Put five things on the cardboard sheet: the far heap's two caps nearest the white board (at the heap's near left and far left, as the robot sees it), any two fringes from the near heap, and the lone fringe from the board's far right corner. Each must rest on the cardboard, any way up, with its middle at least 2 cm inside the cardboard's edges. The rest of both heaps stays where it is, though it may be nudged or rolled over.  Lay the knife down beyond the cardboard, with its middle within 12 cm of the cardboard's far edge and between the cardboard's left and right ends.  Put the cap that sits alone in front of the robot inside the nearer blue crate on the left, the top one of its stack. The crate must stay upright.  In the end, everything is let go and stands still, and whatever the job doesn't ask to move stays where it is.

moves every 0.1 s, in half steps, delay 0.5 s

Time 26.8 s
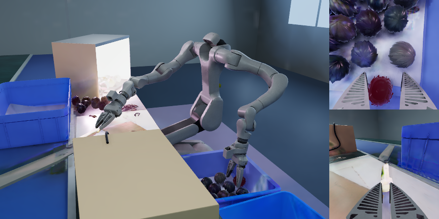C520 R405658620459542419411504546020e501618747 L592738614484598492462501593094e653602649

hold
hold
hold
hold
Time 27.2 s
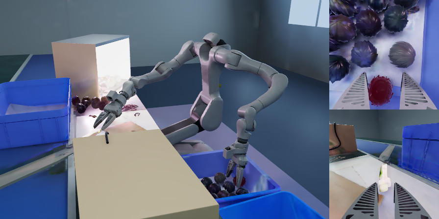C520 R405658620459542419411503546044e500618748 L592738614484598492462501593094e653601650

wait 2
R506462519 L494468498499500504500
R512424538 L491436497498500506500
R494440559504504499500 L495438507501500504500
R476468566507506498500 L498448510501500504500
R471476564505508498500 L497450508
R466480564505510498500 L495452507501500504500
R466488566508508496500 L492452505497500508500
R464488566508508496500 L490452505497500508500
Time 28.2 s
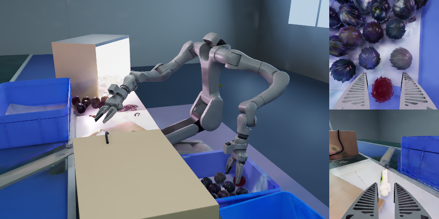C520 R407649622459541418411504546044e498621752 L590731612481598490462502593094e655598651

R474488542503506499500 L493472508
R475488540503506499500 L490474505500500506500
R470492555506508496500e491494507 L483460500498498510500
R461488567508508496500 L479452499498498512500
